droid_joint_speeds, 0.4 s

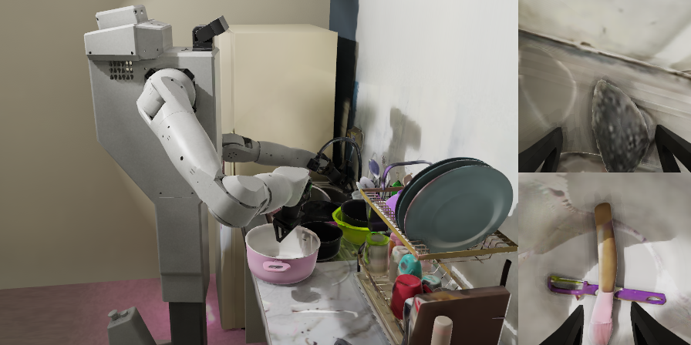R joints -53 -55 85 117 15 -1 78, 349 -130 125, -26 12 -96, 49 87 -2, 37. L joints 16 31 2 -55 38 31 -4, 675 619 -2, 67 23 -71, 41 -91 9, 75. Torso joints -62. Base. Head 0 62. Camera 309 -1657 906, -2 94 -34, 100 2 0

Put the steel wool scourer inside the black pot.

[-0.07, -0.07, -0.06, 0.14, -0.08, -0.05, 0.08, 0.57, 0.03, 0.00, -0.02, 0.06, -0.01, -0.02, 0.02, 0.16, 0.000, 0.000, 0.000, 0.000, 0.00, 0.00]
